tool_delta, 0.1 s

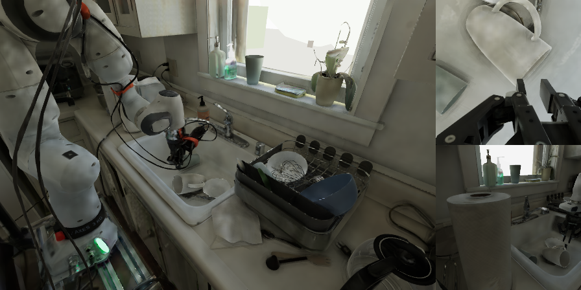R -175 585 754, -2 99 11, -33 10 -94, 20. Camera 577, 0 54 84, 100 1 0

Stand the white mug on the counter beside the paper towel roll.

R494516527504509478504
